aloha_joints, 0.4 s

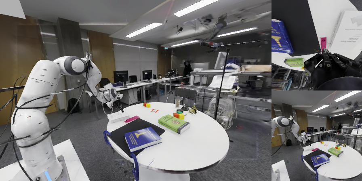R joints 7 26 8 -117 -42 158 65, 651 167 143, 38 -11 -92, 26 97 -1, 0. Camera 72 -663 587, 67 71 -21, 72 -69 -5
[0.120, 0.446, 0.143, -2.036, -0.738, 2.754, 1.142, 0.00]

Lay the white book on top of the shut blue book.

[0.218, 0.648, 0.067, -1.825, -0.812, 2.768, 1.266, 0.00]
